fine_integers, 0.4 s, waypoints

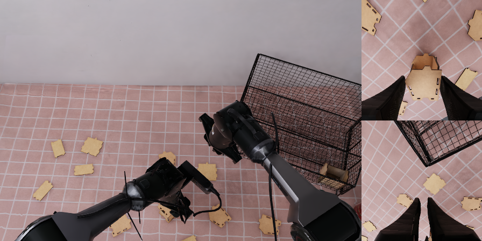R 363 -87 153, 15 9 -98, -77 -62 -17, 12. L 232 32 75, 0 1 -100, -70 -72 -1, 51. Camera 18 8 939, 47 0 -88, 0 -100 1
36279,-8738,15349,-26962,12996,-1462,1153,23156,3231,7548,-29032,11819,-33,5057

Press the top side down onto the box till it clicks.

36254,-8719,15330,-26954,13007,-1451,1123,23161,3254,7240,-29045,11831,3,3952
